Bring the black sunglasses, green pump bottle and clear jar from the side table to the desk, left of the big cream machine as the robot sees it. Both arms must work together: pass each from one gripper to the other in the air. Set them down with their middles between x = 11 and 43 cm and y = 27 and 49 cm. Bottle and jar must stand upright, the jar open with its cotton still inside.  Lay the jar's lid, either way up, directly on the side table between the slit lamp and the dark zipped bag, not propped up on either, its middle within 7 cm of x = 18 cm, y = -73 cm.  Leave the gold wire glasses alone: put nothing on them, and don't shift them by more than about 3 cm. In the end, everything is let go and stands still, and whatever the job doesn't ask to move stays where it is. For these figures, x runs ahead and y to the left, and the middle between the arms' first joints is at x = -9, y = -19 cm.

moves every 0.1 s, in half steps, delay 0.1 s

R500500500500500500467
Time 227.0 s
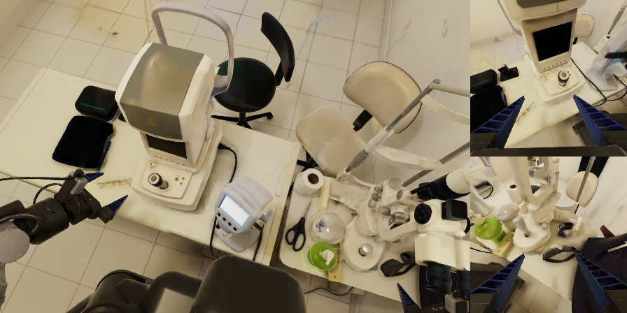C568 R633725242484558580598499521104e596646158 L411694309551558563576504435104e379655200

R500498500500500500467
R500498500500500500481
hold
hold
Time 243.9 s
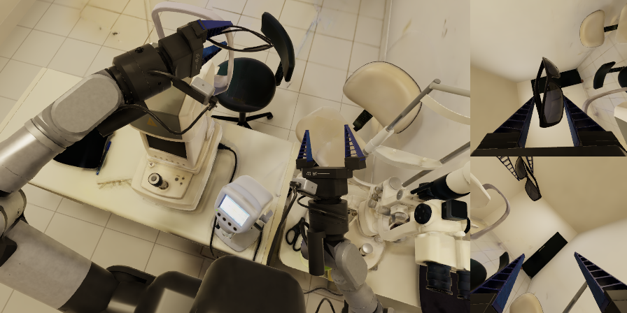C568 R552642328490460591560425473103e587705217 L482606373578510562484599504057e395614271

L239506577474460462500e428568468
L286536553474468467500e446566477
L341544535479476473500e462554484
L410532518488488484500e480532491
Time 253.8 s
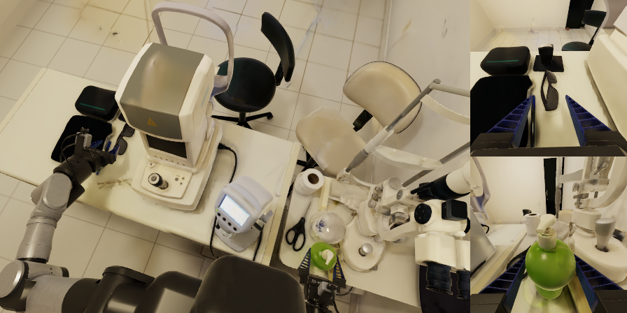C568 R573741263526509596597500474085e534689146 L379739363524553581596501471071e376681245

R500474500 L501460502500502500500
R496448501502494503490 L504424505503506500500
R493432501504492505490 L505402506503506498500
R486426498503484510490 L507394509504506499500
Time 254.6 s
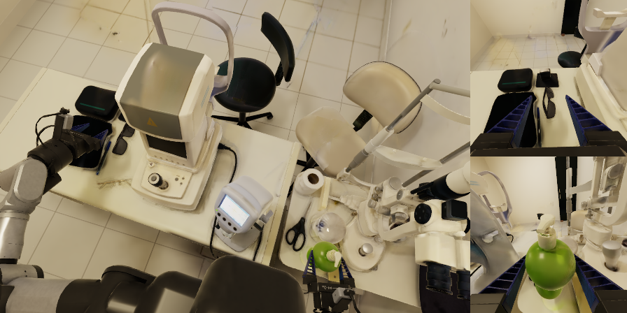C568 R568721262501510599599517497085e557672140 L381708365530551580594500465071e371666245

R471472502499468521490 L504462505
R469458532501470517490 L512438506503504500500
R467438562506472513490 L517410509504506499500
R465422581513478510490 L521394514504506499500
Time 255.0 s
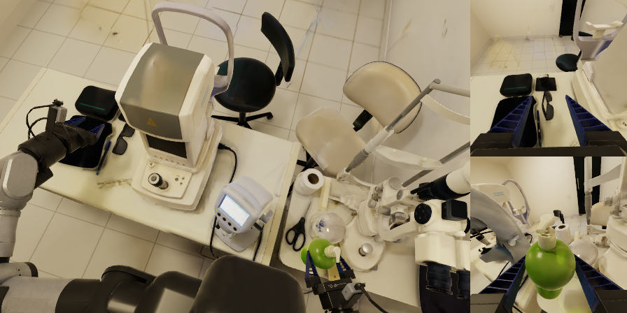C568 R562713268478509597593531518085e577667145 L383694367532550580593500463071e371660246

R467424587514484504490 L523398513503504500500
R470424591514488504490 L524398514504504499500
R473424591515492503490 L527398514503506498500
R473426591516494500490 L528398516503506498500
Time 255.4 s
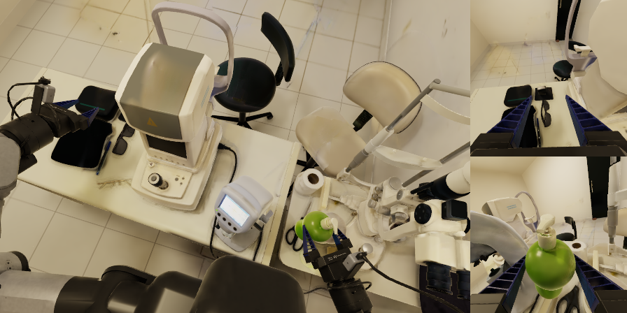C568 R557699287471500596591531528084e589676157 L389674369536549580591500459071e371651250

R473424591517494499490 L529396518504504499500
R474426592517496499490 L532398518504504499500
R477430593516498500490 L535396518504506499500
R478430591516500500490 L537398517
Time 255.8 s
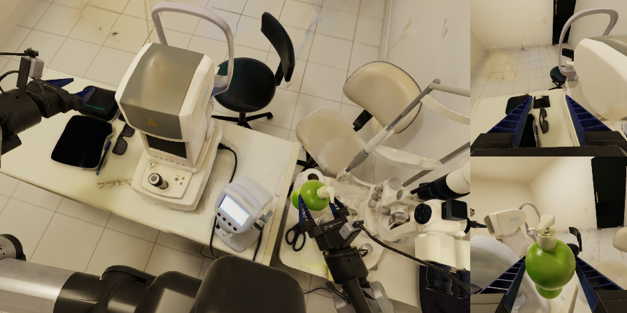C568 R553685307469490595591527532084e594690176 L396653373539547579589500455071e374641257

R480432593516500498490 L538400518503504498500
R480434590515500496490 L541402519503506498500
R482436586515502496490 L535410521502502499500
R486452565513502497490 L525432516502502499500
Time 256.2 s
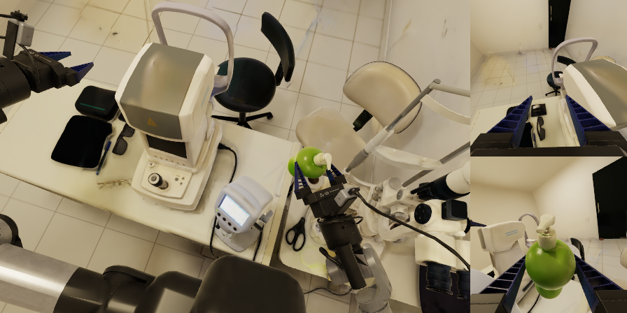C568 R550671326471481594592522533084e595699197 L405632376543545578588500452071e380629264

R489468547509502498490 L516454510
R493486523 L502480506
R494494505 L500496503
L497504500
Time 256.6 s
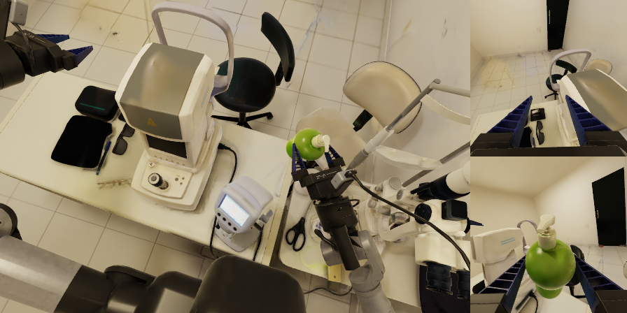C568 R549667332472477593592520533084e593701207 L407626378543544578588500452071e385623267

hold
hold
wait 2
L529490505505506503500e504496502
L614470511514524514500e521478514
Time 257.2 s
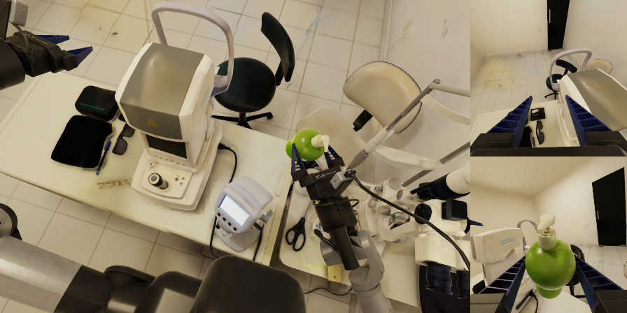C568 R549668332471477593592520533084e593701207 L409626378544544578587501451071e387621268

L733462506522548528500e549458533
L837490480525568534500e574452551
L721510475512544518500e547474534
L743548439507552515500e556484542
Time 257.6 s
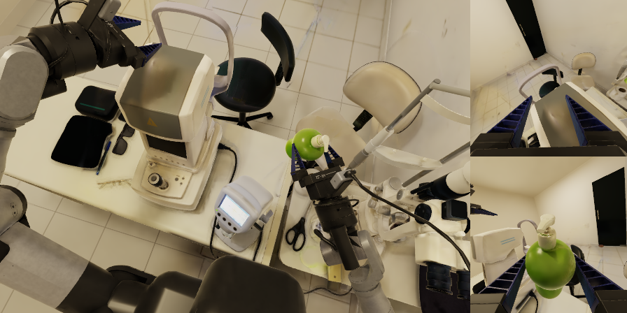C568 R548668332471477593592520533084e593701207 L460621376563543565561524425071e397615275

L841592379508578514500e588488565
L748580391502558512500e566494547
L692592375494550505500e559510545
L731604315492564496500e576522557
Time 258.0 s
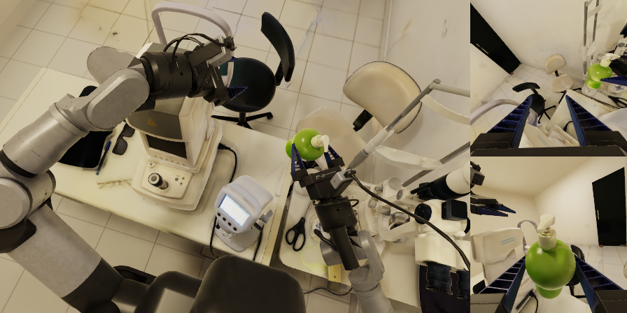C568 R548667332471477593592520533084e593701207 L513636356582545536524530408071e410614284

L657584354490546500500e554516539
L589552393490528497500e536518525
L578538405493524495500e530518522
L543530435494516499500e518510513
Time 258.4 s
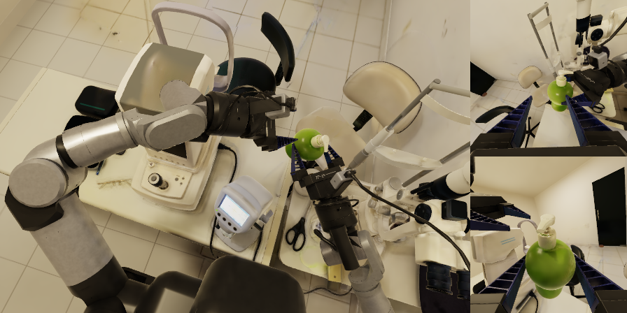C568 R548667332471477593592520533084e593701207 L541652326589546507495524403071e419617291

L507502492
hold
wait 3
L528512503e526500507
L577538510e575498517
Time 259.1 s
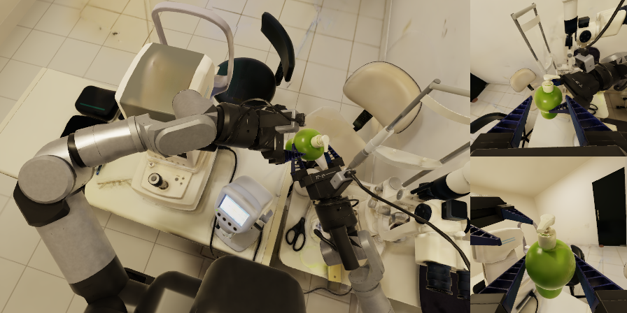C568 R548667332471477593592520533084e593701207 L544652325589545506495523403071e424618293

L583548511e584498515
L539526510e542498505
L506502508
L500498503
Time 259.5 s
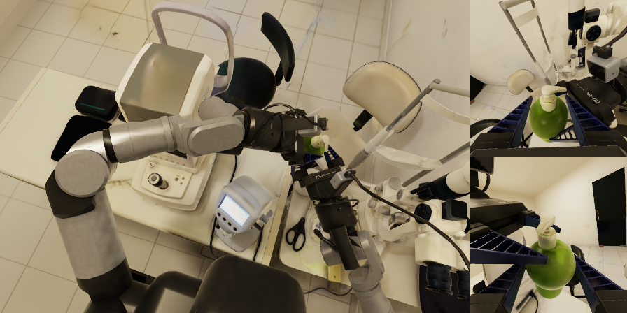C568 R548667332471477593592520533084e593701207 L555659326589545505494523403071e433617295

hold
hold
hold
L500498500500500500460
L500498500500500500460
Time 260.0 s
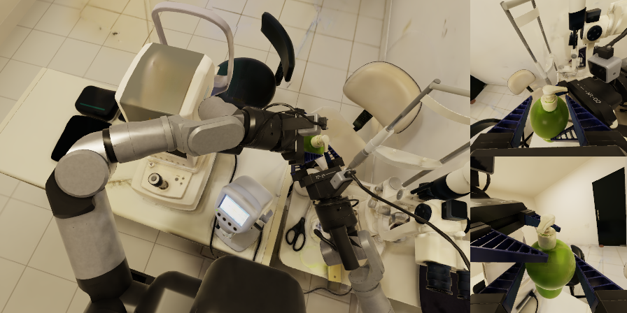C568 R548667332471477593592520533084e593701207 L555659326589545506495523403058e433617295

L500498500500500500460
L500498500500500500462
L500498503502500499470
L500498503502500499470
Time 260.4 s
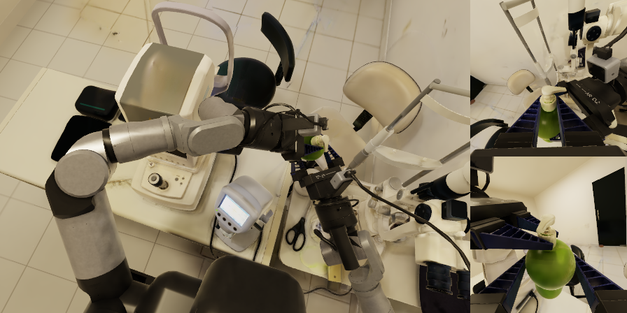C568 R548667332471477593592520533084e593701207 L555659326589545505494523403031e433617295

L500498503502500499470
hold
R500498500500500500520
R500498500500500500520
R500500500500500500516
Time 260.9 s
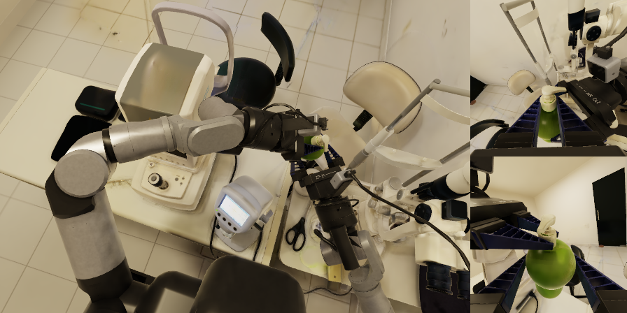C568 R548667332471477593592519534101e593701207 L555658327589545506495524403031e433617295

hold
R503502500
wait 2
L493488513500496497490e496494495
L472448555507484489490e478482485
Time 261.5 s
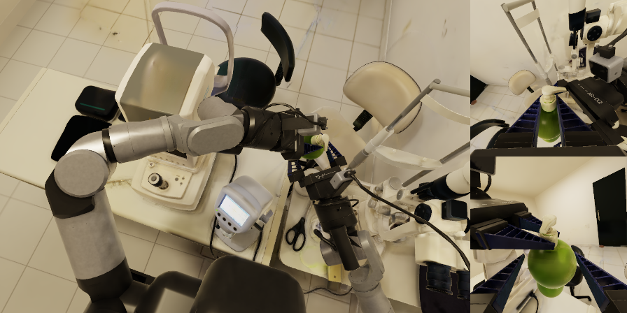C568 R548667332471477593592520534103e593701207 L554658327590544506495523403031e431616293

L437394614515466478490e452468472
L393344654519450467490e429462456
L339314677522438457490e414466446
L284300678523432451490e403476439
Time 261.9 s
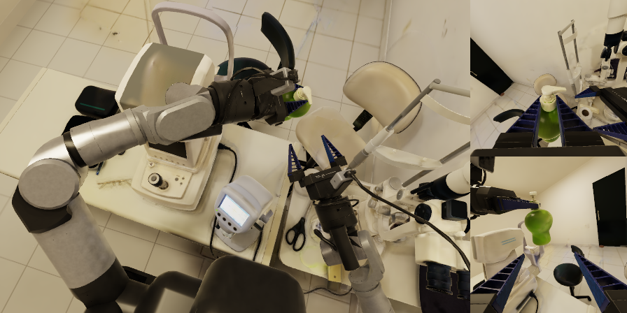C568 R548667332471477593592519533103e593701207 L532627358589519542535531412031e420611287

L361388598513460472490e444490462
L337398587511458468490e444498462
L253380605508440455490e423508449
L313414577508454468490e446508464
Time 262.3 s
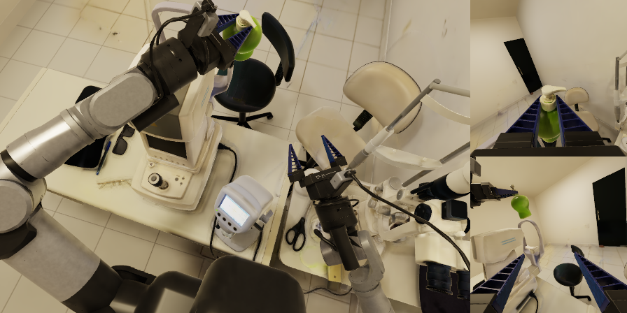C568 R548667332471477593592520533103e593701207 L488600383565490575575521437031e405610278

L337454548503464475490e455516472
L292462551497456464490e444528468
L281480549497454464490e445532470
L387500519498476481490e472518484
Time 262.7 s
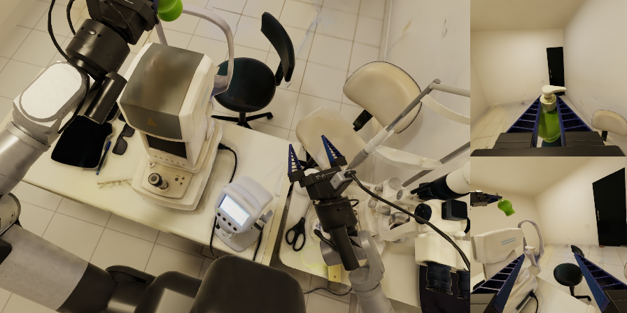C568 R548667332471477593592520533103e593701207 L449593393537479590593502462031e394614271

L463500504498492494490e491506495
hold
L503496498
L502496499
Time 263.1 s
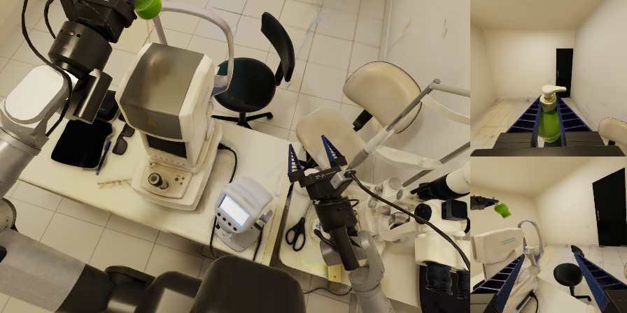C568 R548667332471477593592520533103e593701207 L444593394533479592594500466031e391616270

L502496499
hold
hold
L488504502e494506499
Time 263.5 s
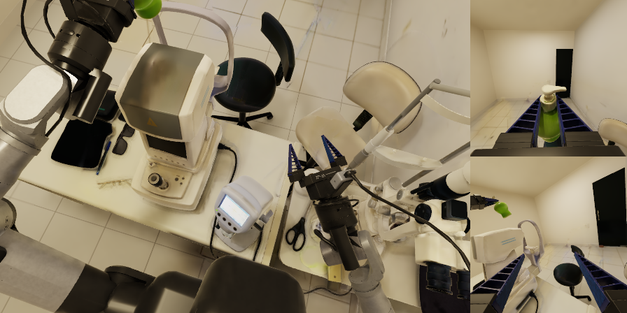C568 R548667332471477593592520533103e593701207 L444593393533479592594500466031e390617269

L457512506501496502490e483518495
L412526511502490503490e470534488
L375548513501488504490e458550482
L348576514498486504490e451566477
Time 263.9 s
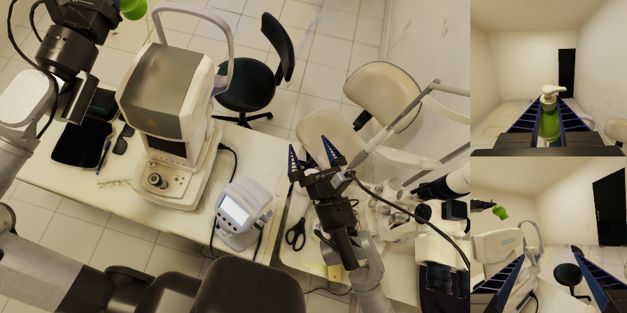C568 R548667332471477593592520533103e593701207 L428598395530479593595503470031e385624267

L335610511495486507490e452582475
L336648506491486507490e455596472
L354686499487490506490e462614474
L384718490483496504490e473622476
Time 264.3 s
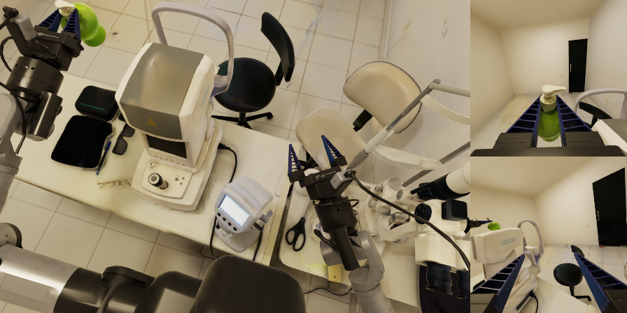C568 R548667332471477593592520533103e593701207 L394628396522486597598507479031e376644262

L418744481479500506490e486630476
L465762472475506504490e503630478
L511758463476512502490e515622480
L549746456477518500490e528614483
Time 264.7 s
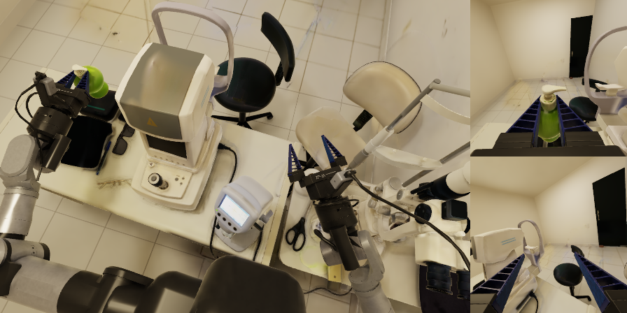C568 R548667332471477593592520533103e593701207 L385682390526503597596508474031e376669257

L577720452479522499490e536600487
L594688451482522497490e538586490
L595648455485520497490e537568491
L579604465490516497490e529548495
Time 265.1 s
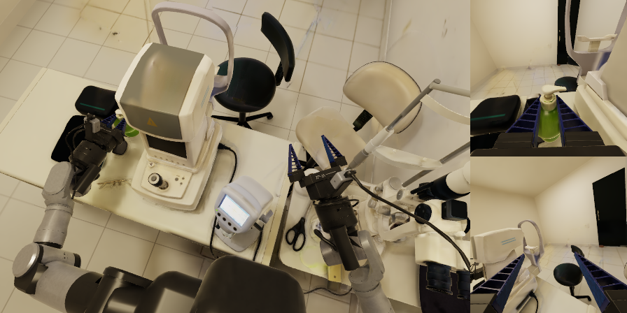C568 R548667332471477593592520533103e593701207 L402724380541516590591502458031e382687254

L549554479495510497490e517526496
L519518492e506510498
L504500499
hold
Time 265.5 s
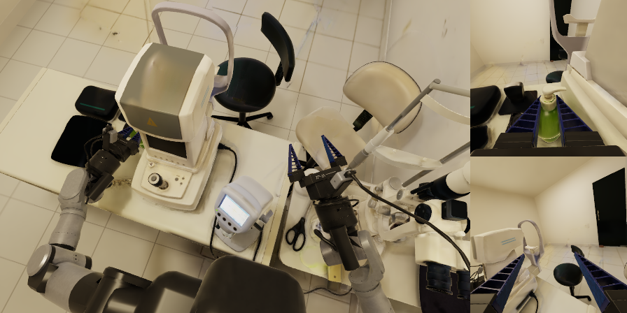C568 R548667332471477593592520533103e593701207 L408731377545518588589500455031e385692254

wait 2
L500498500500500500540
L500498500500500500540
L500498500501500502540
L500500500501500502521
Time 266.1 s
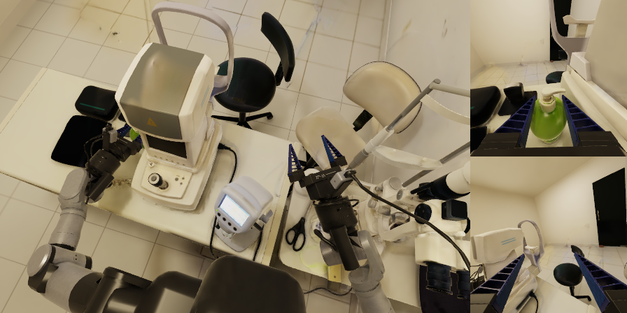C568 R548667332471477593592520533103e593701207 L409730377545517588589501454071e384692253

L493490485500500500506
L483480470
L475454456
L473436447
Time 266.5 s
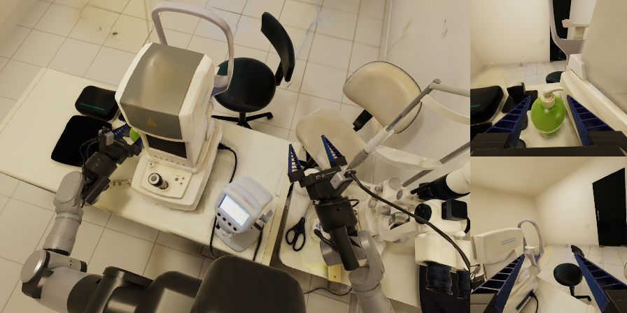C568 R548667332471477593592520533103e593701207 L406725372545518588589500455076e381689248

L482440458
L490452475
L496474488
L499492496
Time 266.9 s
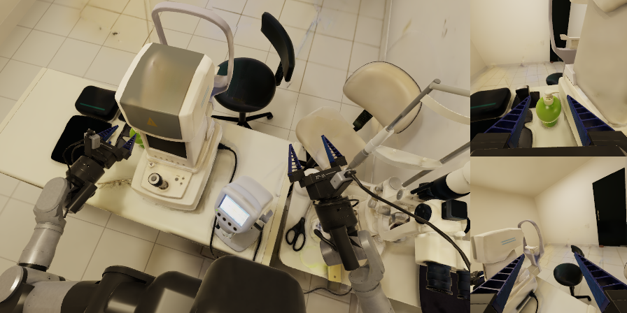C568 R548667332471477593592520533103e593701207 L403715366545517588589501454076e376682241

hold
hold
hold
R502504499e500500497
R509516495498502501500e496506485
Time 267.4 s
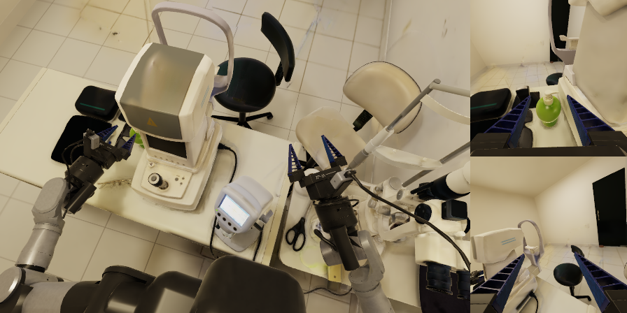C568 R548667332471477593592520533103e592702205 L403715365545518588589500454076e376681240

R520534487497506502500e486514470
R528550478495512504500e477520452
R532562467495514504500e469522438
R533570455494516502500e460522424
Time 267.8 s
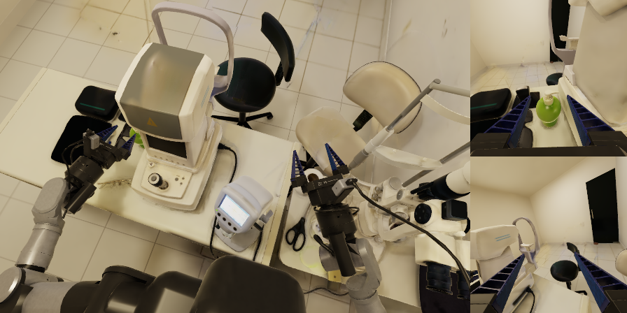C568 R554677327478479595594522526103e588705197 L403715365545517588589501454076e376681240

R542580446491518502500e451518413
R543582435491520502500e442512405
R545586425489522499500e436502400
R542586418488522497500e431490397
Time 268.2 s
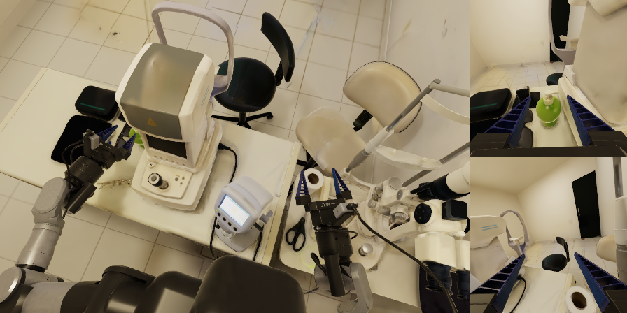C568 R563694314493486599597523510103e576706178 L403715365545517588589501454076e376681240

R541584411485524494500e425478399
R536580404481522492500e423466403
R531572401481520492500e420456410
R527566402480520491500e421448420
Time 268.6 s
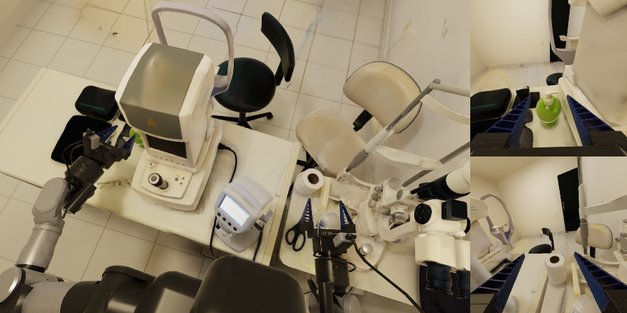C568 R571711294509498600598518492103e560701158 L403715365545517588589501454076e376681240

R524562404477518487500e425442432
R517552409478514489500e432440444
R514544418480512491500e438440455
R511536427480510491500e444446465
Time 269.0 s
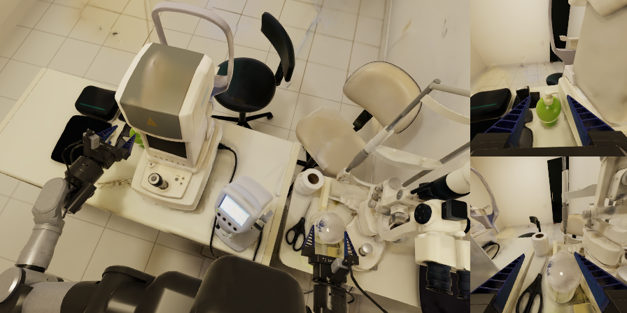C568 R574723275520513597598507479103e546690146 L403715365545517588589501454076e376681240

R507526441483508491500e453454476
R504518456489506493500e460468486
R500510474495502497500e474482493
R501504489e490492497
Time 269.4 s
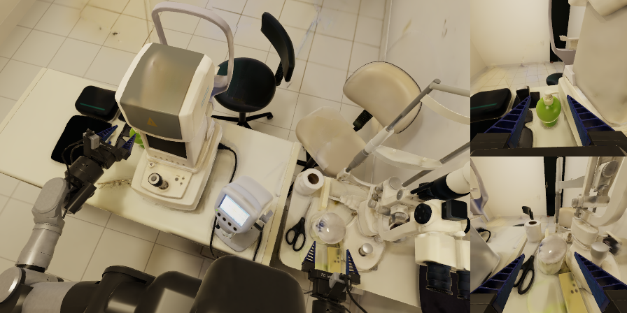C568 R575727266525520595597500475103e539682142 L403715365545517588589501454076e376681240

hold
hold
hold
hold
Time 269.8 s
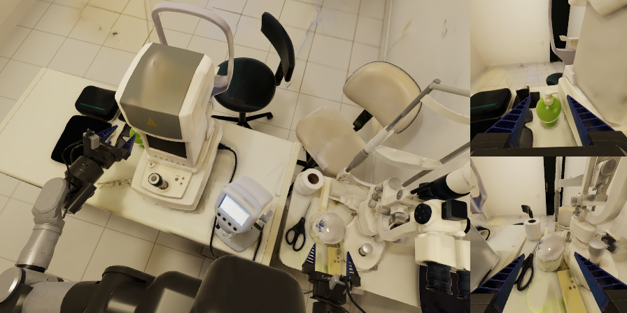C568 R575727266525521595597500475103e539682142 L403715365545517588589501454076e376681240

R503508510e509514505
R510526535500500503500e532544521
R517546566e556574542
R519548585e564586561
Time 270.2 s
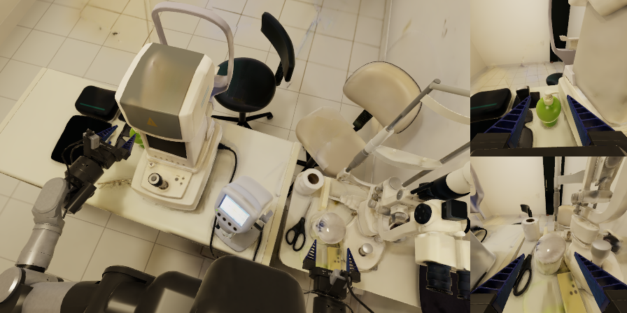C568 R578732272525521594597500474103e544689146 L403715365545517588589501454076e376681240

R519540585502500499500e561576564
R513524561e541548549
R501510527e517520522
R498504507
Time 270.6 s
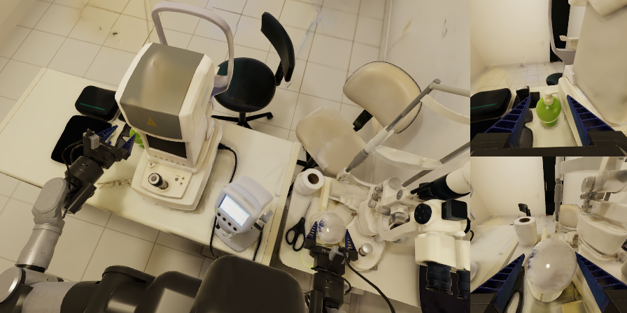C568 R581737284525520595597500474103e553700155 L403715365545517588589501454076e376681240

hold
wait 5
R500500500499500498493
R500500500499500498493
R498498501500498500486
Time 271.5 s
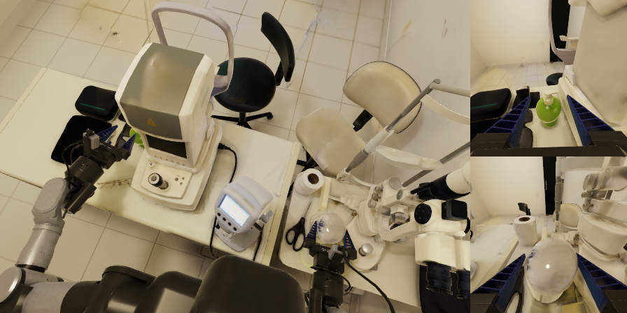C568 R581738284525521594597500474098e554700155 L403715365545517588589501454076e376681240

R498496501500500500486
R500496500500500500486
R500498500500500500493
R500500500500500500493
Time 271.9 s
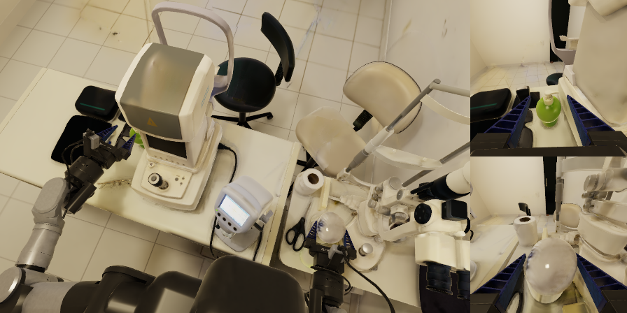C568 R581737285525521595597499475097e555700155 L403715365545517588589501454076e375681240

R500490500500500500493 L495482504500500500527
R500478497 L491462505502502499527
R495458491504500499490 L485428507504506499515
R492448483 L479410506504510499500
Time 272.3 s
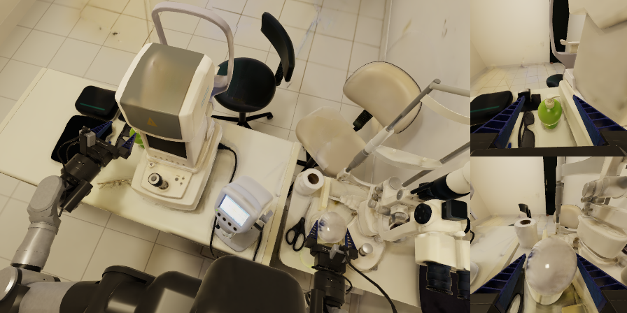C568 R580733284525520595597500475098e554698153 L401708366547516587588500453103e374676241

R491440466509502498490 L476396509504510499500
R485434453515502496490 L478394507503510500500
R493438434516504495490 L482392507503510500500
R502438422518504493490 L484392505504510499500
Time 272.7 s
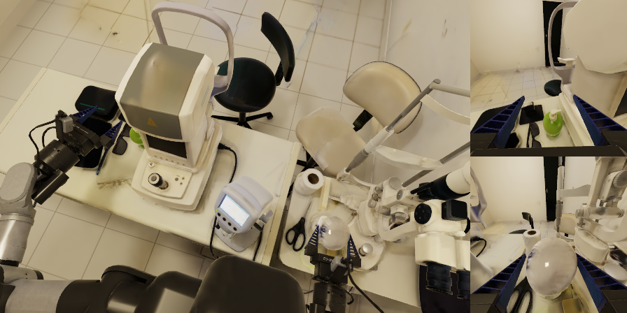C568 R577719275525509596597500475097e542690147 L397685368554513583584500446103e371664244

R525440419513502494490 L490392503504512499500
R543440422512500496490 L491390502503512498500
R553438425511498494490 L494388502503512498500
R558442425509496495490e510450477 L497390502504512499500
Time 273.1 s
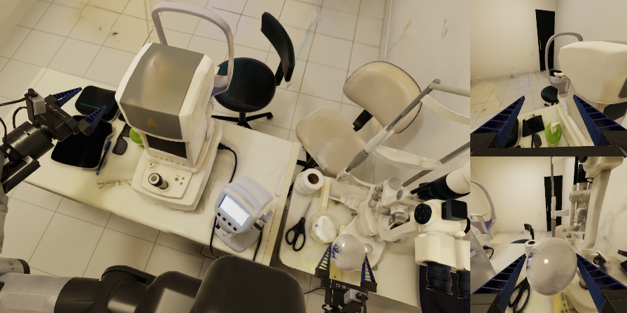C568 R583705260524497597597501476097e528679142 L396662368562510578579500438103e371653249

R562442427506496495490e528452475 L503392500504512499500
R565444430506496495490 L504390499503512498500
R564446433506496495490 L509394498503512498500
R566450435505496496490 L512398498506512498500
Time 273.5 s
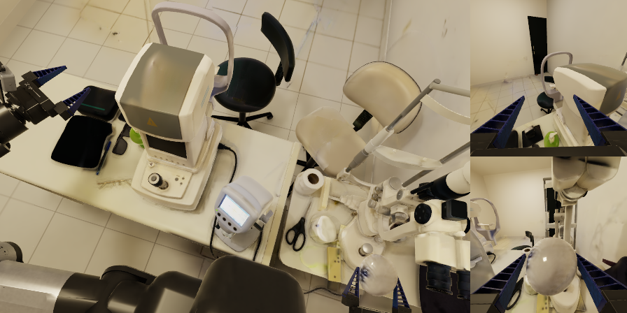C568 R596691246520489597598500480097e532671138 L398640367569508572572500431103e373643256

R553462450503496498490e537468486 L509424498504508499500
R539474466502498496490e533472489 L504448499502506499500
R519490482 L502474499
R508500494 L498494501
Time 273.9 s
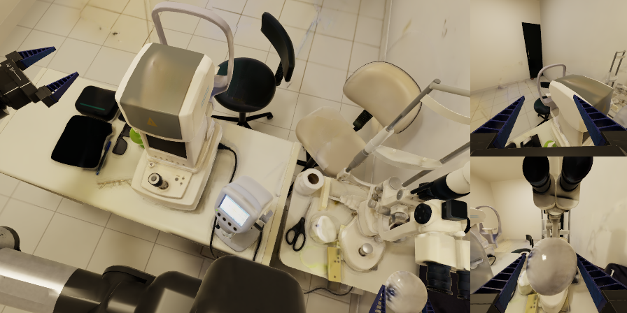C568 R603685238518486597598499482097e537667137 L400628367573505568568500427103e376637261

hold
hold
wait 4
R514514499498504501490e504506502
R549550497498514504490e518530506
